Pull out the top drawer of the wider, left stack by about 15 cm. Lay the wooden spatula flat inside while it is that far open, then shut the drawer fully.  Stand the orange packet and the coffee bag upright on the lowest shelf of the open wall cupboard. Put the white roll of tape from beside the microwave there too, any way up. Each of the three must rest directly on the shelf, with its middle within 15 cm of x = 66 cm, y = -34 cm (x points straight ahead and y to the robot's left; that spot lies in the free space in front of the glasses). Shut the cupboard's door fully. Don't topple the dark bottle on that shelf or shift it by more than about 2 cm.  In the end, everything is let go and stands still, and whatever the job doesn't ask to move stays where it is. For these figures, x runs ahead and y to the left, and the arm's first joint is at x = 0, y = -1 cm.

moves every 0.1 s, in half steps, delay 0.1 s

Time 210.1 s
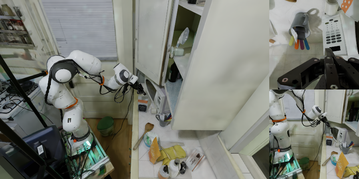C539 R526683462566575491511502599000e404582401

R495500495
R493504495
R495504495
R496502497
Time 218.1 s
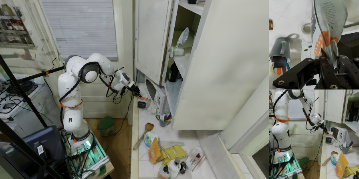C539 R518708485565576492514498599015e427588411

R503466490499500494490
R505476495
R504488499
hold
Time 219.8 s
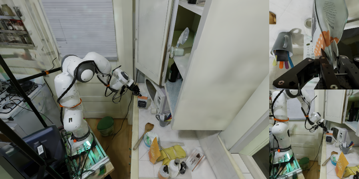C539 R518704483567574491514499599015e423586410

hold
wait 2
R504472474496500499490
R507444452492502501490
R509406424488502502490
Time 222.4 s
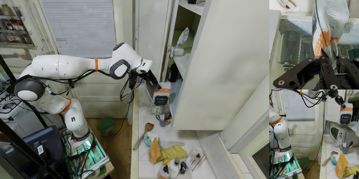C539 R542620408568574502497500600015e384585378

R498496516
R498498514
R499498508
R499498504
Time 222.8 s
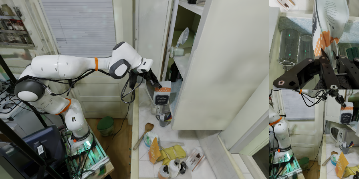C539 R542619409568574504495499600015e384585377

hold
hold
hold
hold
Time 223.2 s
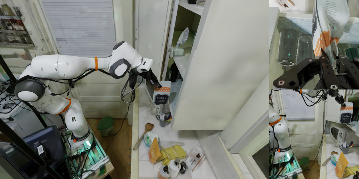C539 R542619410567574504495499600015e384585377

hold
hold
hold
hold
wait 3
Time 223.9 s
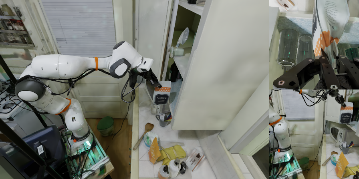C539 R542619410567574504495500600015e384585377

hold
hold
R530504500
R559508500500498498490
R557506498
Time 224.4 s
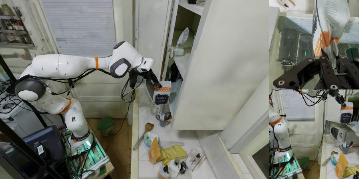C539 R543619410567574504495500600015e385584378

R577508497499498496490
R591508499499498494490
R583506502499498494490
R591506503499498494490
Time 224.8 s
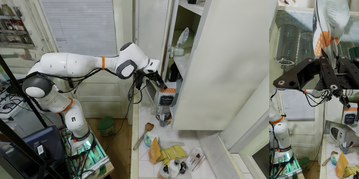C539 R552621409567574503495501600015e393583381

R594506506499496494490
R586502506499496494490
R580502506499496494490
R572500506499498494490
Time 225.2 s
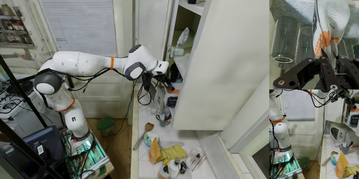C539 R563623409568573503494502600015e403582386

R564500505499498494490
R554498506499498494490
R546496505499498494490
R534494505501498494490
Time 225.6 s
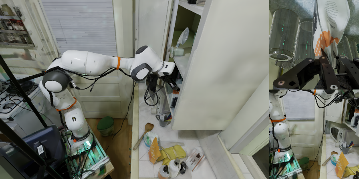C539 R571624409568573502494502600015e410582389

R526498504501498494490
R520504505
R516508504
R514512504
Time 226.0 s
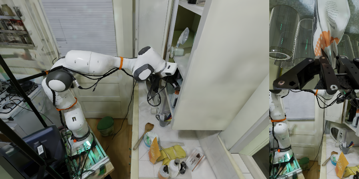C539 R574625409569573502494503600015e413582390

R514512504
R510508503
R508506503
R505506505
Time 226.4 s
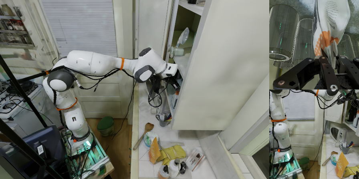C539 R576626409569572502494503600015e414583391

R505506505
R505506505
R505506505
R503506505
R500504502
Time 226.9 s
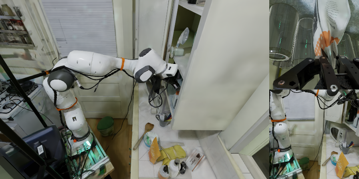C539 R576626409570572502494503600014e415583391

R498504502
R496504499
R494504499
R494504499
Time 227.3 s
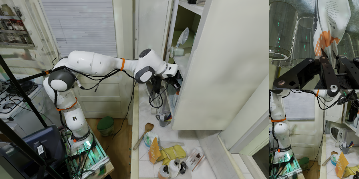C539 R577626409571571503493502600014e415583391

R494504499
R494504499500498502536
R494504499500500502536
R494504499500500502535
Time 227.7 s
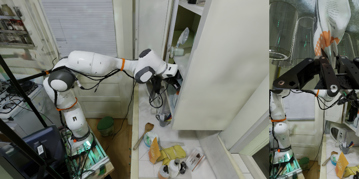C539 R577626409571571503493503600015e415583391

R494500499500500502526
R496498499500500500517
R496498499500500500508
R496498499
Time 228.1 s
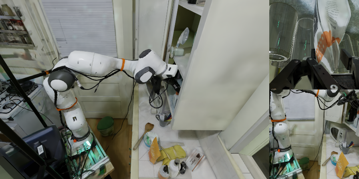C539 R577627410570571503493503600050e415583391

R496498499
hold
hold
hold
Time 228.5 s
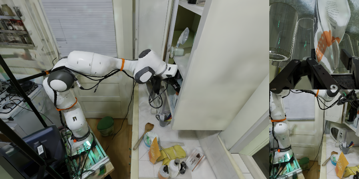C539 R576626409570571503493502600050e414583391

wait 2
R470498500
R441494502
R429492502
R411490503
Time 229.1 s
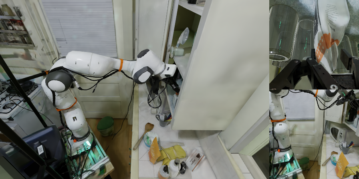C539 R575627409570571503492504600050e413582390

R399492501
R391496500
R409500497502504502500
R420520509501506506538
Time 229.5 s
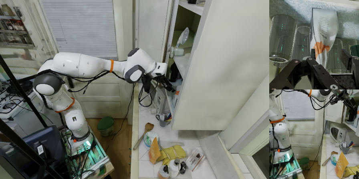C539 R561625411571571504491504599050e401582384

R430542520501508508538
R435558531501508510534
R456546522501508508525
R473552522501510508516
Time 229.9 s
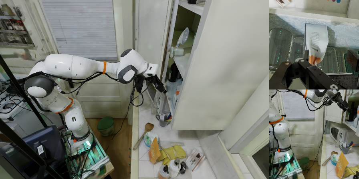C539 R550630416568573505490503599076e393583381

R484558524501510510507
R491570533500510512500
R498558528499510510500
R506564529499510510500
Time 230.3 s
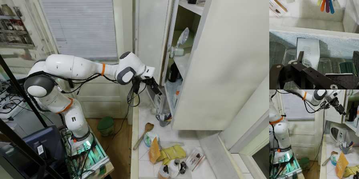C539 R546639421564576505490502600088e392583382

R509568534499512510500
R511576538499512510500
R512562530499510508500
R514564532499510506500
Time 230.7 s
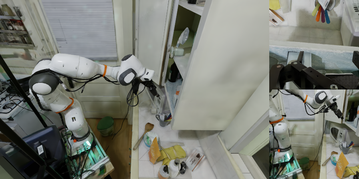C539 R544648427560580503491502600088e395582385

R515566535501510506500
R514574540501510506500
R517562533501510504500
R519566535501510504500
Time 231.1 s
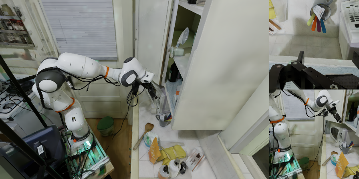C539 R542659434556583501493503600088e400582388

R519570539501510504500
R516578543501510504500
R517564537502510502500
R517568537504510503500
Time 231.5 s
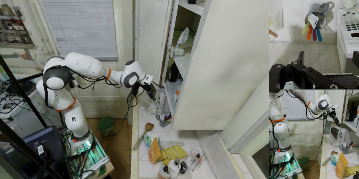C539 R541670440552585500494504600088e405582392

R519570539504510503500
R516578543504510503500
R517566535504508501500
R519570539504510501500
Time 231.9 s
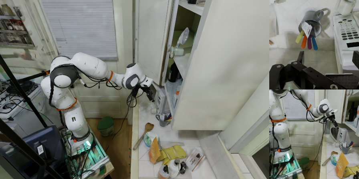C539 R540680446550587499496503600088e411582396

R518574541504510501500
R515580547504510503500
R519568539504510501500
R522570542504510501500
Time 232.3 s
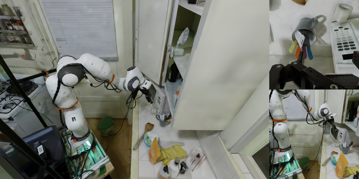C539 R539690451548588498497503600088e417583400

R524572546504510501500
R523580552506510501500
R523568548506510499500
R523572550506510499500
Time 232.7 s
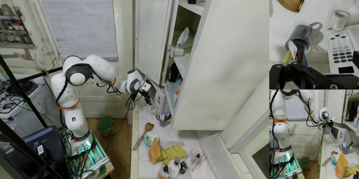C539 R538700456547588498499503600088e423585404

R523576552506510499500
R521580553506510499500
R521570548504510499500
R524566544504510499500
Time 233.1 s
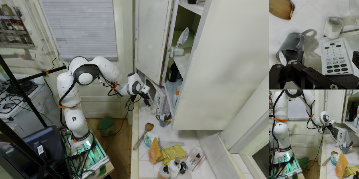C539 R537711463547588498501502600088e430588408

R527558538505508497500
R527550534505508497500
R526546528505508497500
R525540524504508499500
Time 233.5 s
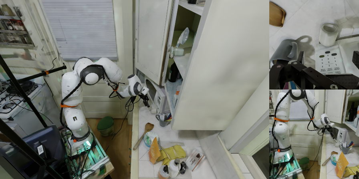C539 R537718467547588497502502600088e435592413

R525534522504508499500
R523530520505508497500
R524528518505506497500
R522528517505506497500
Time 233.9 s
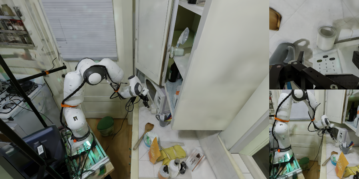C539 R537722469546588497503502600088e437594415

R522528517504506499500
R522524515504506499500
R522518513504506499500
R523514511505506497500
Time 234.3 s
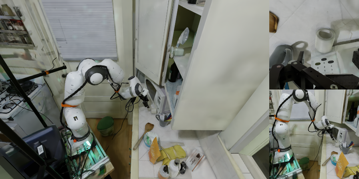C539 R537724471546589497504502600088e439595416

R521512509505506497500
R521510507505506497500
R519512507504506499500
R517510507504504499500
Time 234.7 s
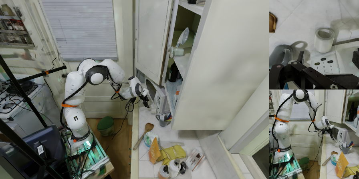C539 R537725471547588497505501600088e439595417

R513508506
R508506503
hold
hold
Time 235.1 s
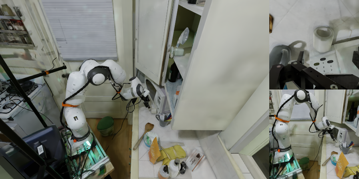C539 R540726472547588498506499600088e441597418

R498496500
R496496499
R496496497
R496496497
R496496497
R496496497
R496496497
R496496497
R510524497
R525550498
R524550499
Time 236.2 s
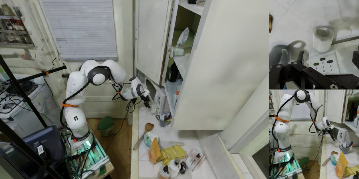C539 R540727472548588498506499600088e442597419

R536570505
R545582511
R542572514
R545574513
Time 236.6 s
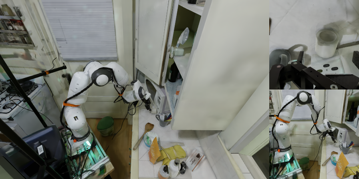C539 R543734471547588497506500600088e446602421

R545576513
R543570512
R539566510
R531548511
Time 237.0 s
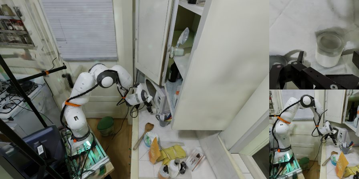C539 R548743471547588497506500600088e451608425

R523532511
R517520510
R511512510
R509512507500500500460
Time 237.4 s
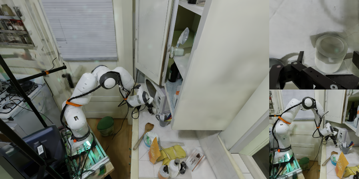C539 R550746471547588497506500600088e454612427

R505512505500500500460
R504510503500500500460
R502508502500500500460
R500502500500500500460
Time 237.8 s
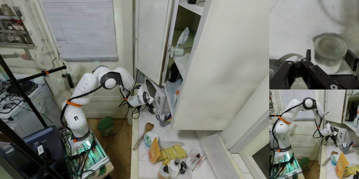C539 R551748472547588497506500600060e455613427

R500500500500500500460
R498494498500500500460
R498494498500500500460
R498494498500500500460
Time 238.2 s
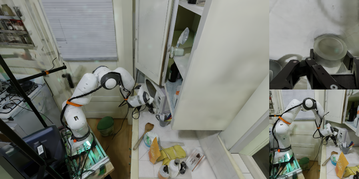C539 R551748472547588498506500600053e455613428

R498494498
R498494498
R498494498
R498494498
R488470498
R478446499
R464414497
R452388495
R443374492
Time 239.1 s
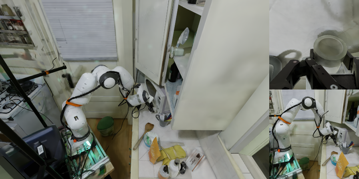C539 R550745473548588499506498600053e453611427

R432374484495500503490
R438412481493500505490
R449450476493500507490
R461482476493500507490
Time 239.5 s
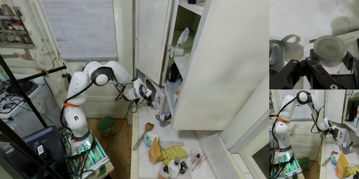C539 R546726475550587500507496600053e444600421

R471500480493498507490
R478504483493498507490
R482502485493498505490
R486496488495498505490
